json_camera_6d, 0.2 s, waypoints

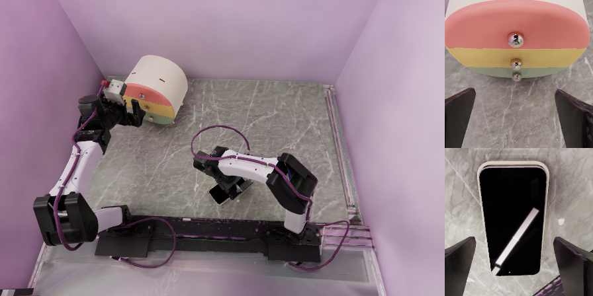R 25 141 973, 32 23 92, 61 69 -38, 89. L -333 -144 922, 28 -61 75, 95 26 -14, 89. Camera 974, 1 -47 -88
{"right": {"position": [0.025, 0.141, 0.973], "rotation": [0.727, -0.682, -0.081, 0.609, 0.694, -0.384], "gripper": 0.089}, "left": {"position": [-0.333, -0.144, 0.922], "rotation": [0.110, -0.750, -0.652, 0.955, 0.262, -0.141], "gripper": 0.089}}

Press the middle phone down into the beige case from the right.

{"right": {"position": [0.025, 0.141, 0.973], "rotation": [0.726, -0.683, -0.081, 0.609, 0.694, -0.384], "gripper": 0.049}, "left": {"position": [-0.330, -0.153, 0.930], "rotation": [0.107, -0.750, -0.653, 0.957, 0.256, -0.138], "gripper": 0.049}}
